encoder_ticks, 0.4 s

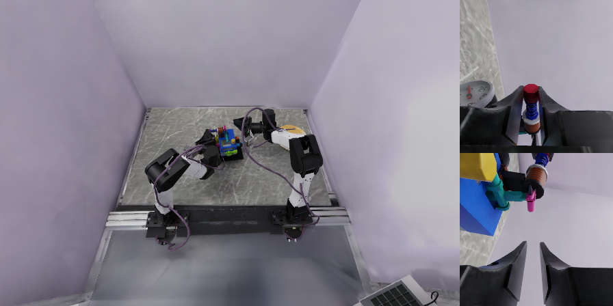R joints 15 112 71 19 -66 -114, 454 -36 198, 13 98 -15, -4 16 99, 21. L joints -46 106 41 67 -72 -86, 397 119 187, 89 45 1, 0 -4 100, 22. Camera -196 22 937, 53 -3 -85, -2 -100 2
2216,3327,2853,2264,1297,746,21,1530,3250,2519,2809,1230,1073,22

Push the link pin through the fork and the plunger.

2216,3327,2853,2264,1297,746,20,1528,3240,2520,2782,1223,1061,38
